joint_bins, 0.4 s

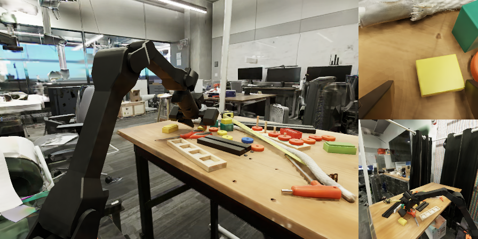R joints 26 120 98 -26 5 6, 510 231 18, 64 20 -74, 31 -95 1, 52. Camera -13 -295 210, 61 76 -22, 77 -63 -2

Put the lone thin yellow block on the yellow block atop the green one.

130 129 130 127 129 130 158
